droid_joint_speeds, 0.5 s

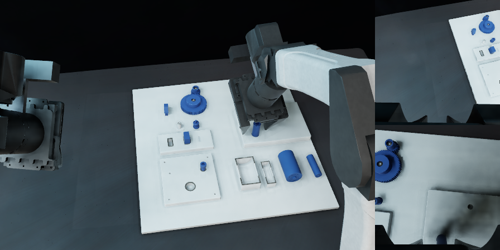R joints 4 111 79 -33 -1 -1, 419 -220 43, 43 5 -90, 9 -100 -2, 48. L joints -16 73 67 -46 0 0, 297 169 178, 59 -16 -79, -26 -97 0, 30. Camera -112 -3 708, 64 -9 -76, -15 -99 -2

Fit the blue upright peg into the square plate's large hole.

[0.00, 0.00, 0.00, 0.01, 0.00, -0.01, 0.35, 0.00, 0.00, 0.00, 0.00, 0.00, 0.00, 0.60]
